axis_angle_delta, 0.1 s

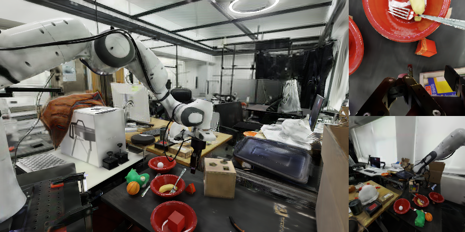R 686 -6 131, -13 3 -99, 82 56 -9, 54. Camera 164 -563 564, 57 80 -21, 82 -58 1

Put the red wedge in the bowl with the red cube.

position: 0.6 0.6 -0.7; rotation: -0.01 0.35 -0.94 6.3; gripper: 5.5
